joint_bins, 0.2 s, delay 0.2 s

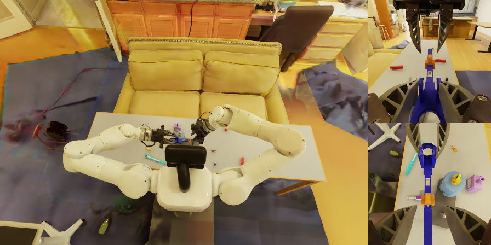R joints 49 -42 -50 -122 76 27 40, 316 -37 454, -3 49 -87, 100 5 -1, 35. L joints 144 15 -107 -111 -70 -28 -45, 309 72 436, 4 -95 -29, -100 -4 0, 26. Camera -164 -8 1500, 49 3 -87, 6 -100 0

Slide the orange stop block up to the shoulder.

122 125 129 125 131 128 116 108 128 128 128 128 128 128 128 0
